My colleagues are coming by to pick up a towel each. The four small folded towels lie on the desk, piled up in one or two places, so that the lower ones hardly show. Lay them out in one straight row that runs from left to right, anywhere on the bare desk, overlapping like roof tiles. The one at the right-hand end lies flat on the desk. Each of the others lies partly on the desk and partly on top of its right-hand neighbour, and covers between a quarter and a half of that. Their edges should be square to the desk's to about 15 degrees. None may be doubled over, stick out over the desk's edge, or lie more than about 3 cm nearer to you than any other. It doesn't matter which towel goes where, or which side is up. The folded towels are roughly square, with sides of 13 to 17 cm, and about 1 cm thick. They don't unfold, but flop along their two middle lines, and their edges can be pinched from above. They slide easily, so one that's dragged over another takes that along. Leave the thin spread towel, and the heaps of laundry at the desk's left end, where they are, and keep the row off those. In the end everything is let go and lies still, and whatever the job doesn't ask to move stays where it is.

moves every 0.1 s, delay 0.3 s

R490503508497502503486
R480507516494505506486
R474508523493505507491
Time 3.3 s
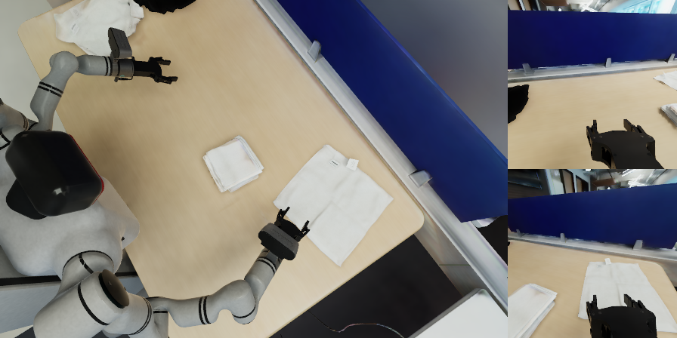C572 R532732289548558566580502440064e440694228 L432733416574559532539501408065e350693342

R475508521493505507500e493502511
R475507521494505507500e500500502
R477508517492505506500
R478508516492505506500
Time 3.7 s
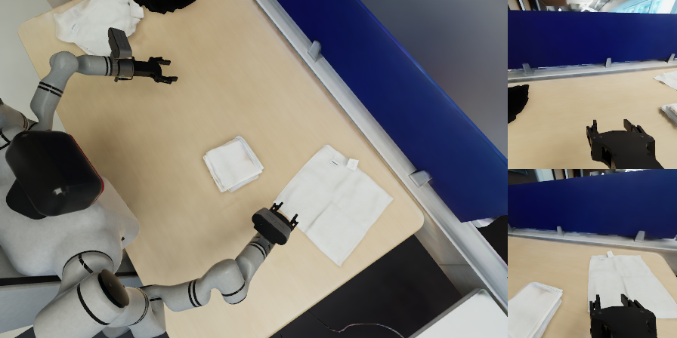C572 R522735297547568556574505433051e437695234 L432733416574559532539501408065e350693342

R476506521493504506500e514499508
R477507519493505506500e519499510
R479506518492505506500
R478507518492505507500
